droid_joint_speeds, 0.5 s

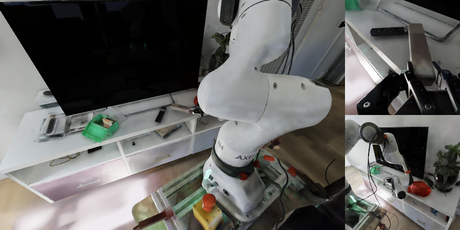R joints -43 50 -6 -124 92 111 6, 428 -191 257, 71 56 -43, 62 -78 0, 34. Camera -129 297 898, 62 -38 -68, -52 -85 0

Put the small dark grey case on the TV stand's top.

[-0.02, 0.14, 0.03, 0.14, 0.10, 0.03, 0.02, 1.00]
